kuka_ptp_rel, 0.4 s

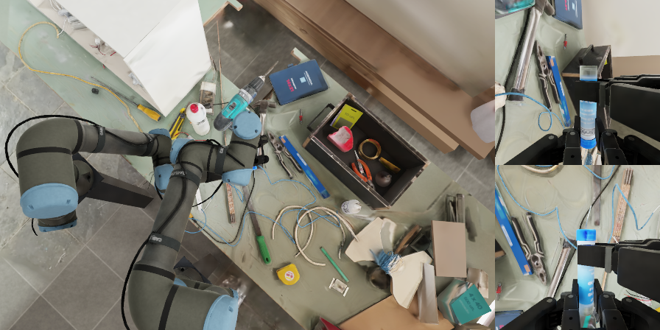R joints -59 -97 -102 -69 90 152, 524 -153 202, 0 0 -100, -85 52 0, 20. L joints -125 -117 -120 31 92 -91, 493 -190 203, 77 -47 -42, 35 -23 91, 20. Camera 324 -338 1374, 13 12 -98, 68 -74 0

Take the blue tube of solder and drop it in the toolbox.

R: PTP_REL {A1 0.01, A2 -0.01, A3 -0.05, A4 0.04, A5 0.01, A6 0.00}
R: GRIP(0.2)
L: PTP_REL {A1 0.02, A2 0.56, A3 -0.58, A4 0.07, A5 0.00, A6 0.01}
L: GRIP(44.4)
